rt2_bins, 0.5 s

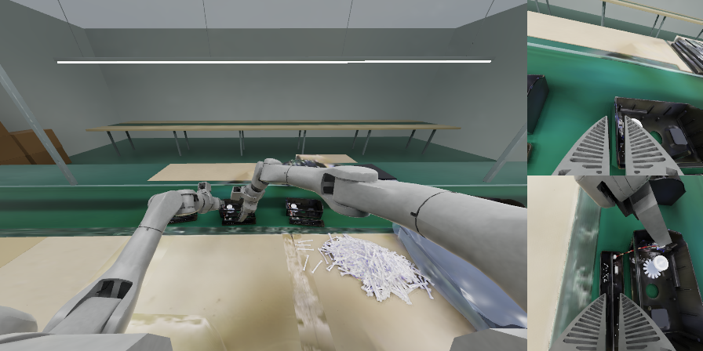R 489 146 26, 18 39 -90, 97 5 22, 18. L 568 268 56, 77 -10 -63, 2 -98 18, 24. Base. Camera -122 25 595, 89 0 -46, -1 -100 0

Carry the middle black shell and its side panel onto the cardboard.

0 127 129 127 128 128 129 218 128 129 127 129 128 128 205 128 128 128
